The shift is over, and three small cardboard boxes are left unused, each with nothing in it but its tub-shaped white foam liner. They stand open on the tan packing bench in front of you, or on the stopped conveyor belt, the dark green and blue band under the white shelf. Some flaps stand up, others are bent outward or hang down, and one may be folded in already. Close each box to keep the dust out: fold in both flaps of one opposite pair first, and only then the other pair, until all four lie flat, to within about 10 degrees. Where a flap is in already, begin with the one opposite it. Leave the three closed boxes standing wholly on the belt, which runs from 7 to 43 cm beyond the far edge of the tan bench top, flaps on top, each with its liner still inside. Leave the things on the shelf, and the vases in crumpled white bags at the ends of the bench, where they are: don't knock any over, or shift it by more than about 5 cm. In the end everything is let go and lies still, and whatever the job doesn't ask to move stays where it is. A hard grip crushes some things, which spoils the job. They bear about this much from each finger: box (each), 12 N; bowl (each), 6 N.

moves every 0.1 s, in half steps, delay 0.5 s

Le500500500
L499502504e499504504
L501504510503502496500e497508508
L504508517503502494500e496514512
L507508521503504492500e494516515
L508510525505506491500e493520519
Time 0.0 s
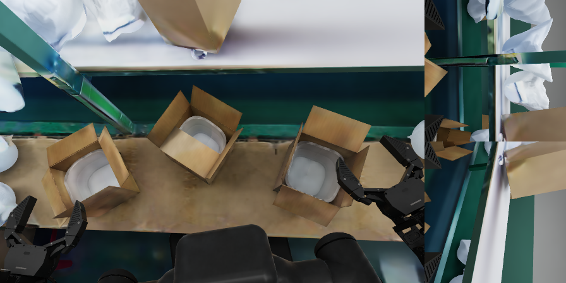C575 R568658295458528587590500543108e600695188 L400659268509525597600499491108e417693147

L510512530506506489500e495524523
L517514535506508489500e492526527
L520516541506508489500e491528531
L528516546506510487500e491530535
L533518549506510487500e490530539
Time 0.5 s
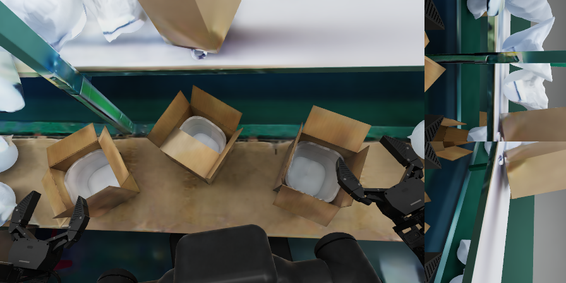C575 R568658295458528587590500543108e600695188 L401661271512523597599496489108e416696150

L541518552506512487500e492532541
L553518554504514486500e491532545
L560516557504514486500e491530549
L569516556506516487500e495530550
L579514556506518489500e497530552
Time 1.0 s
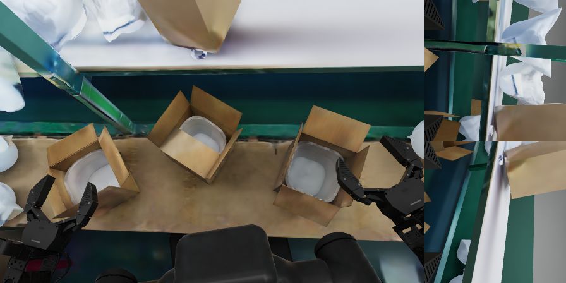C575 R568658295458528587590500543108e600695188 L406665281520517597598487482108e414702157

L589514555504520488500e496528556
L596510552503520490500e496526558
L604508547503520492500e498524556
L613506541503522494500e500522557
L620504534503522494500e502520557
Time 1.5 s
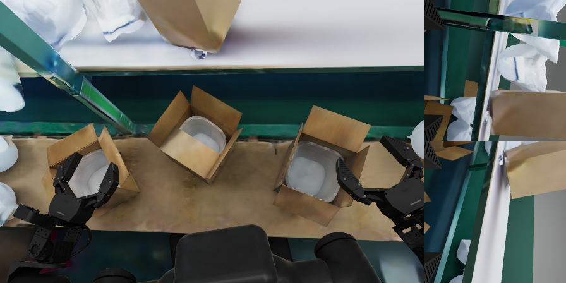C575 R568658295458528587590500543108e600695188 L419670295532510594593478471108e413710168

L623502528505522497500e502518555
L629502519504524499500e502514553
L630502509502524498500e502512553
L627500500502522500500e505510551
L626502492504522503500e505508547
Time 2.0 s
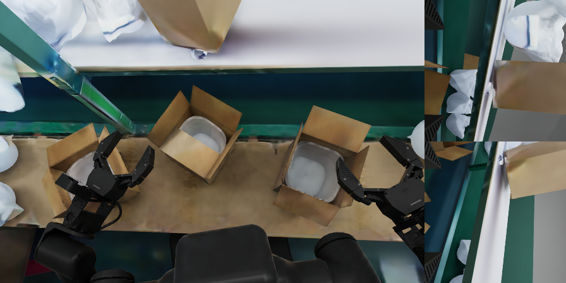C575 R568658295458528587590500543108e600695188 L444673307547506588585473456108e412716182

L624502483505522505500e504506543
L619504477503520505500e504504541
L613504472503520505500e504504539
L606506467505520505500e505502535
L596508463505518505500e504502531
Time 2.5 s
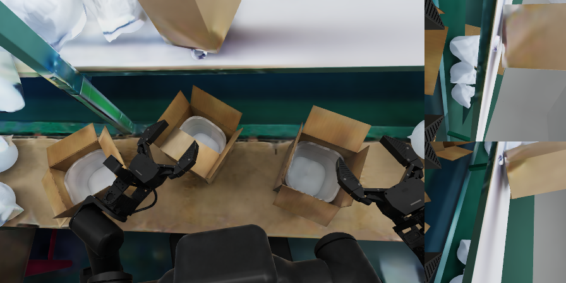C575 R568658295458528587590500543108e600695188 L475674310563503578576474440108e413719195

L589510460503516507500e504500529
L578510461503514507500e502500529
L568508461503514505500e503500525
L557510466503512505500e501500518
L547510470503510505500e502500516
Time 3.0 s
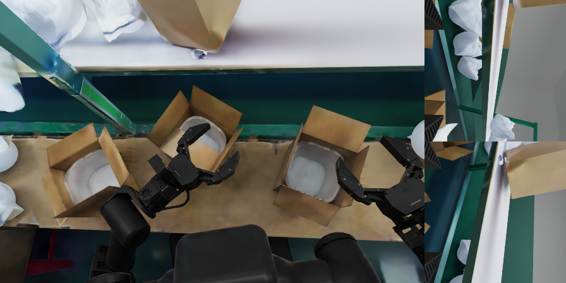C575 R568658295458528587590500543108e600695188 L503675304575503567566480427108e415720204

L538508475501508504500e500498514
L527506482502504502500e501500510
L516504490e499500506
L507504495e500500502
hold
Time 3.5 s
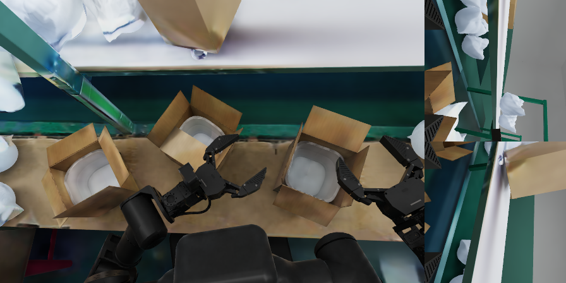C575 R568658295458528587590500543108e600695188 L520677295581505558558485420108e415720210

hold
hold
hold
R508510501493498509469 L503506505500498500470
R516520502486496516469 L509512507498496500470
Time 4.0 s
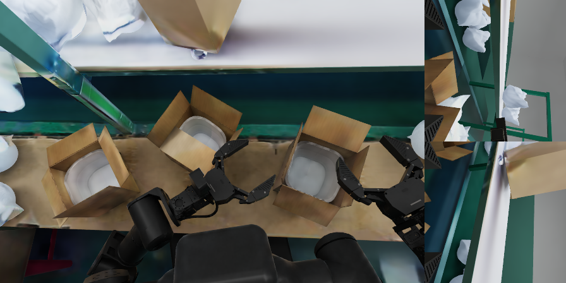C575 R568658295458528587590500543108e600695188 L525678292583505556556487418108e415720211

R522526503483496522473 L513516506496496497474
R522526503483496522486 L514514504496496497486
R520526503483494522500e508466471 L514518504496496497500
R520528503481494521500e511458465 L514516504498494498500
R532542501478498527462 L515522506498494500462
R541550498479500531462 L520526505498496500462
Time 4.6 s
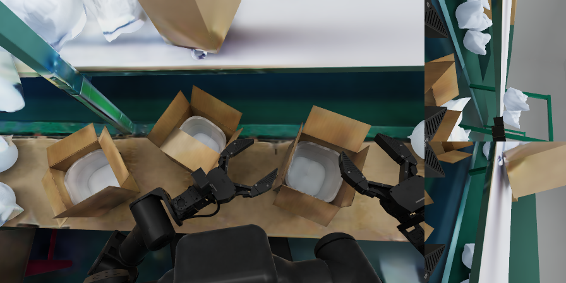C575 R570660295455529584589510544086e601693187 L525679293582505557558487419087e416720211

R547554497481500534470 L521530507498496502469
R547552497481500536487e496480475 L521530507498496502487e505502505
R546548492486502528467e493474465 L520526505498500502466e501500510
R545554482485504518469 L520526505499502504469
R543548480490504517476 L517526507499502504476
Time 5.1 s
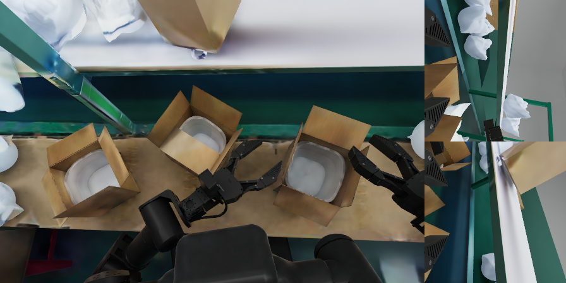C575 R577668295445532578583535544061e603688182 L528684295579505561562486422063e418721209

R543546480491502517491 L520526505500504502491
R531540480490500511494e498472473 L517520507500504502493
R519534481492498503500e505456468 L513516506498502502495
R505540477488494500500 L511508506
R497534481488492502500 L512510504500504500500
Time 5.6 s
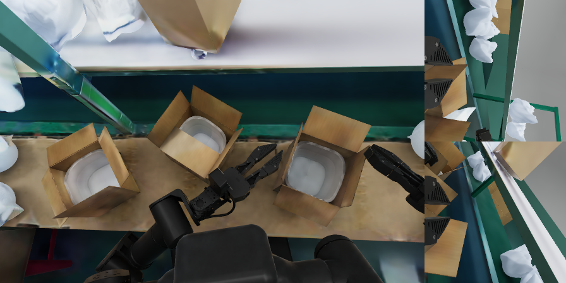C575 R588680293439528574572558537015e601686178 L533691297577508563563486424016e420722210

R494526487490492501500 L512508504e496498514
R494522489492494501500e510472489 L508506503
R495518489494494501500e506472487 L506504501
R495516489494496501500 L504504501
R497512493 L504504503498502500500
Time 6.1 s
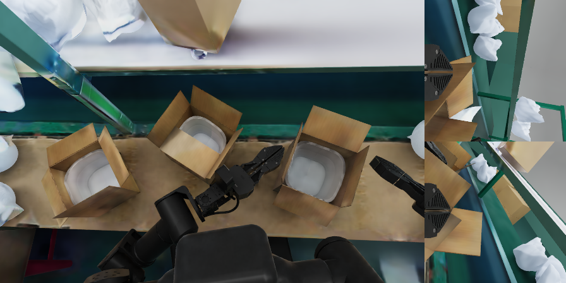C575 R594689288436530571568565534003e600681174 L536696298579510561562486423003e421722212

R497510495498496500500 L504502503
R497512493496496499500e507484497 L504500503
R497510495e507482497 L504500501e494496511
R499510494496498501500 L504502501e492496513
R501506496
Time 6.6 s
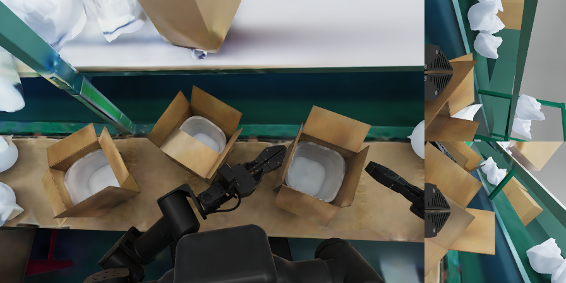C575 R592693286432533566566568534002e602677173 L538697299579510560561486422002e421722213

hold
hold
hold
R504502501498492498500 L498500502
R508502503497486495500 L493502503496500497500
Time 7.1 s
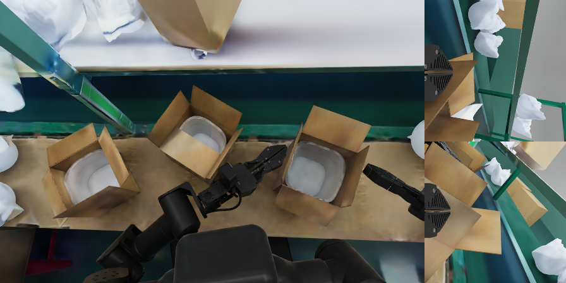C575 R592696285431534563565569533002e603674172 L538697299580510560560486421002e420721215

R505502505500480498500 L496500501497502495500
R502502502503476505500 L498500500499502496500
R498502498507480509500
R499502496511486510500 L500502498502502500500
R486502502513486508500 L515498492506506501500
R471502508515482506500 L530494488508508501500
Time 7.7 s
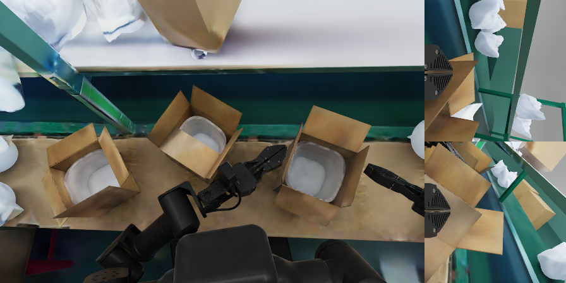C575 R592696285427536558563568538002e606672175 L538697299580509559560484421002e420721215

R477500509514484504500 L538490485506510501500
R493500505512490502500 L539490483506512501500
R487502506512488500500 L537494483506512501500
R474504510512482498500 L535500485506510501500
R468504514514480498500 L533500483506510501500e502494529
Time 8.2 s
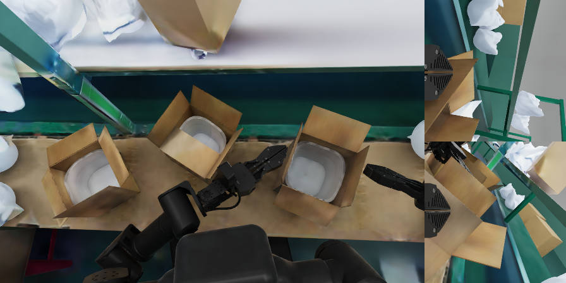C575 R591696284416526547551567553002e611672179 L540697299582508557558485420002e420721215

R468504514515482496500 L533502483504512503505e501492533
R470510512513482496500 L531508484503512505505
R472514510511482495500 L531516484501510504500
R474518510511482495500 L531520484502510502500
R474518510511482495500 L529520484500510502500
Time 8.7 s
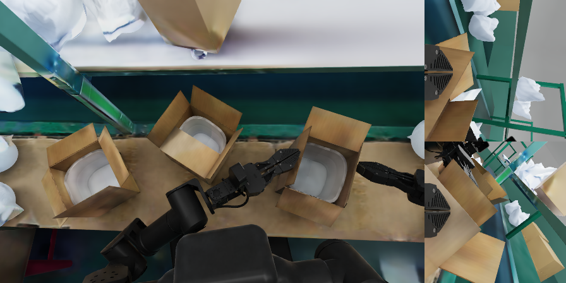C575 R586697286410522538543561567002e612674183 L548696296586506551551490415002e423721220

R472532512513476492500 L531536484497510506500
R472544512516472488500 L531546484497512506500e505494523
R482532510511482492500e520490531 L522536489499508504500e497492520
R484520510507488495500e517484523 L509530493499504504500
R483522508507486493500 L505530495500504502500
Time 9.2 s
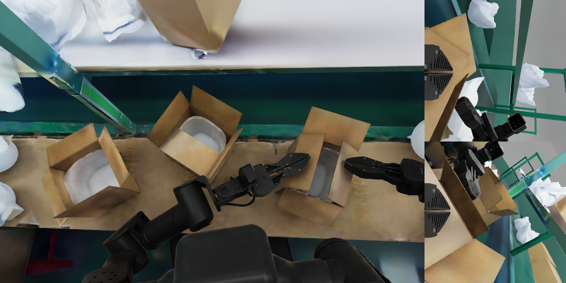C575 R579700289406523526534551579002e615676190 L555699293590507544544493411002e424720225

R485518508505490495500 L502528498
R491508507505494497500 L500522498
R497506504 L500512498
R500506502e509484505 L500510498
R500506502e510480503 L500498498500502498500e492494511
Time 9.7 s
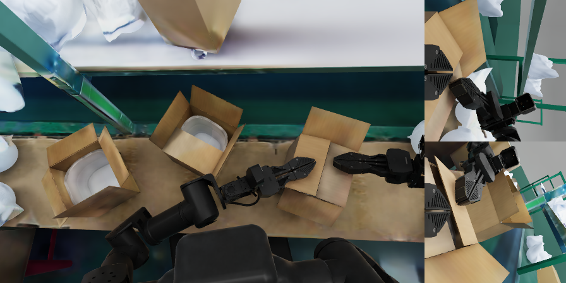C575 R574707291405528512523540589002e619676197 L560706290592509538539493408002e425719229

R502506498 L503488496e492494513
R502506498 L502484498503502496500
R502506500 L502480498503502494500
R502506500 L500484498
R502504500 L500488498501502496500
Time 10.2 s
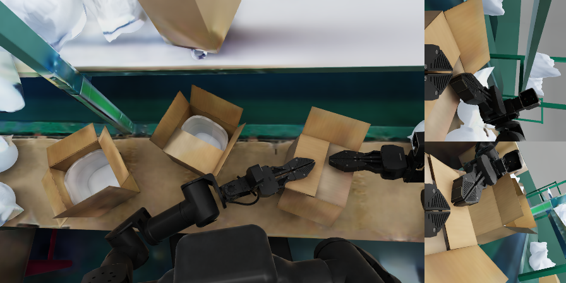C575 R572708292405529509520536591002e621675200 L560708290592509537538493408003e424719229

R502504500e508484501 L502484498
R502504500e508482503 L502486500503500496500
R502506498 L502486500
R502504500 L502488498e494494513
R502504500 L502492498e494494511
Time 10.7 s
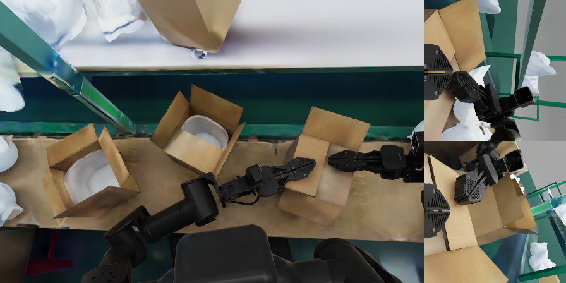C575 R572708292405529509519536591002e621674200 L560706290593507536537493407003e424718230

R502504500 L501496496
R502504500
R502504500
R502504500
R502504500
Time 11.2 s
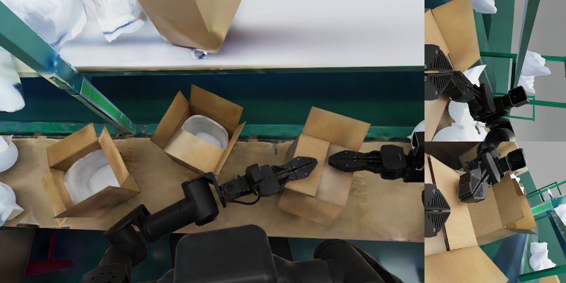C575 R572708292405529509519536591002e622672200 L560703290593505536537493407003e423718230

R502504500
R502504500
R502504500 L490502472496502499500
R502504500 L480506445492502501500
R502504500 L478510430488504502500
R502504500 L478506428488504502500
R502504500 L476506430490502503500
R502504500 L476506430490502503500
R502504500e506486503 L481516439490504503500
R502504500e506484503 L483524447490504501500
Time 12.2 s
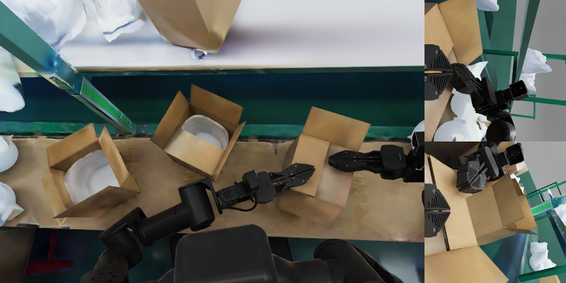C575 R572708292405529509519536591002e622671201 L558704283593506535536490407003e419718228

R502506498 L485542451488506500500
R502504500 L487552450488510498500
R502504500 L491544466492506499500
R502504500 L490548468494506499500
R502504500 L490552458492510499500
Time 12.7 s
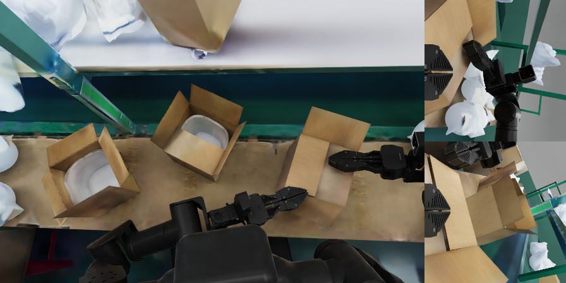C575 R572708292405529509520536591002e623671201 L552706267594511532534483407003e411717219

R502504500 L490550468492506501500
R502504500 L494538473496508499500
R502504500 L497538467498512498500
R502504500e506486503 L498550471498512500500
R502504500e506486503 L501552476500512500500
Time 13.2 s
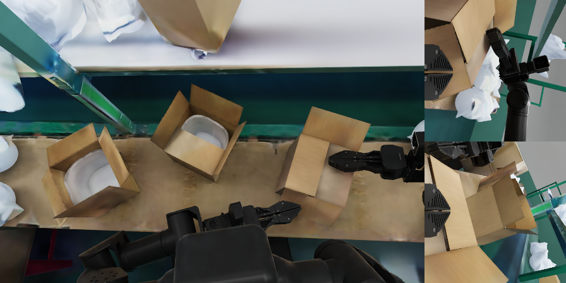C575 R572708292405529509519536591002e623670201 L549716257596511525527476407003e406716212

R502506498 L510550489500510500500
R502504500 L516548498500508500500
R502504500 L534540515502510498500
R502504500 L549536527503512496500
R502504500 L551524536499512494500
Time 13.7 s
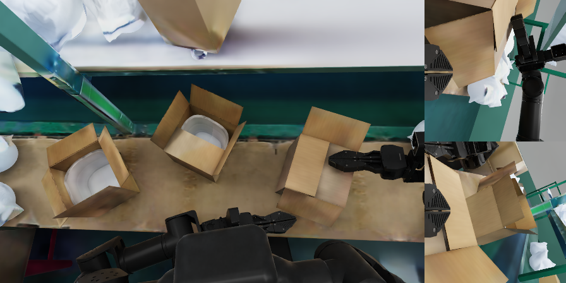C575 R572708292405529509520536591002e623669201 L548727249598510515517474405003e405716210

R502504500 L547520535497510495500
R502504500 L536510529497504495500
R502504500 L527500526497500495500
R502504500 L512484514499500494500
R502504500e506488503 L505464509501498490500
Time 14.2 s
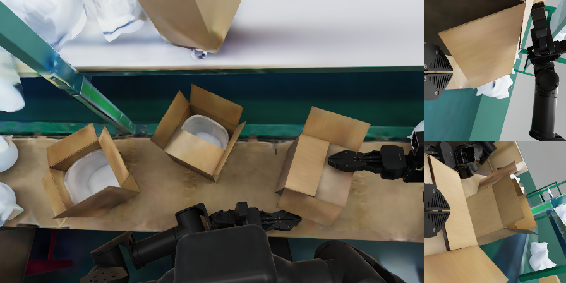C575 R572708292405529509520536591002e624668201 L556736250600508505507474404003e413719214

R502504500e506486503 L495448489502500488500
R502504500 L490438470502502488500
R502504498 L487432462502504488500
R502504500 L493452477501502492500
R502504500 L496452487503500494500
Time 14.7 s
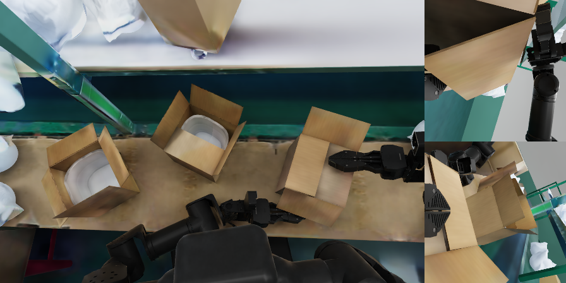C575 R572708292405529509520536591002e624668201 L562736255600503502502472404003e422721219

R502504500 L497438492503498492500
R502504500 L497428490505500491500
R502504500 L500430500505496493500
R502504500 L502426512507492493500e503502496
R502504500 L502438512507494495500
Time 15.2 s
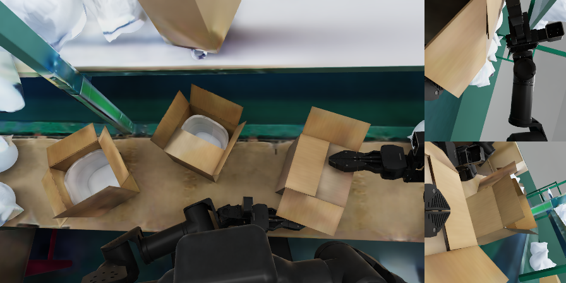C575 R572708292405529509520536591002e624666201 L560723250600495500499474404003e418720217

R502504500 L508444527505488495500
R502504500 L514442542507484497500
R502504500 L513448536507486497500
R502504500 L516460547508486501500
R502504500 L521472564509482505500
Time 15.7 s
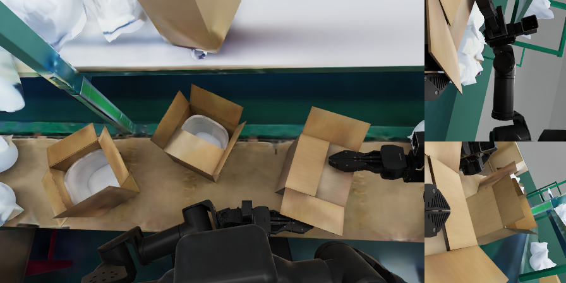C575 R572708292405529509520536591002e624666201 L560708249599490503500478402003e417720217

R500504500 L518474557510484503500
R500504500 L518492557509484509500
R500504500 L521508566510482516500
R500504500 L513504548507488509500
R500504500 L512520544506488511500
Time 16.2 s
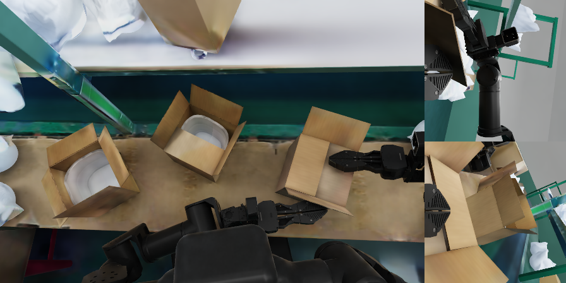C575 R572708292405529509520536591002e624666201 L564698258598490514512483402003e421721219

R500504500 L517542553507482519500
R500504500 L515552549509484523500
R500504500 L511552534509490520500e505490533
R500504500 L505538521506494513500e498490528
R500504500 L504528513503496510500
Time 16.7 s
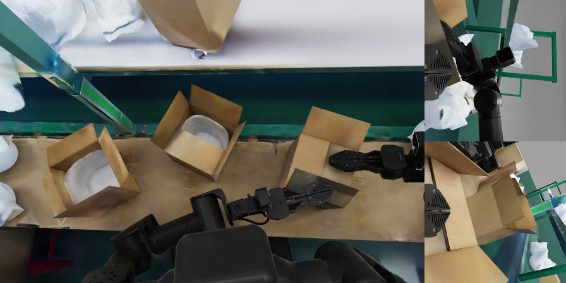C575 R572708292405529509520536591002e624666201 L568697271597496526525492404003e427720225

R500504500 L503524510503496508500
R500504500e498506500 L503514507e501496508
R500492500 L501508504
R500482500 L502506502
R500478500 L502506502
